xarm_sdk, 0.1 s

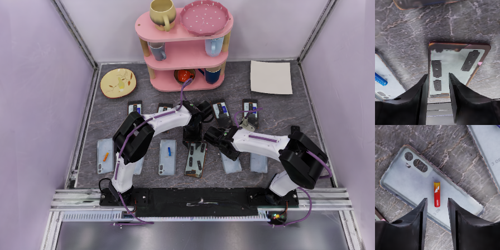R 189 -153 42, 39 -33 -86, -65 -76 -1, 28. L 221 19 34, 1 -1 -100, -8 -100 1, 28. Camera -166 -2 989, 46 4 -89, 0 -100 -4
right.set_servo_cartesian([188.7, -152.8, 42.1, -179.6, -30.8, -41.1])
right.set_gripper_position(281)
left.set_servo_cartesian([221.1, 19.1, 33.5, 179.5, -0.9, -4.8])
left.set_gripper_position(281)

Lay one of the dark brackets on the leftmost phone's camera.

right.set_servo_cartesian([189.6, -153.2, 44.3, -179.6, -31.3, -40.9])
right.set_gripper_position(285)
left.set_servo_cartesian([219.0, 20.9, 33.7, 180.2, -0.6, -4.7])
left.set_gripper_position(275)
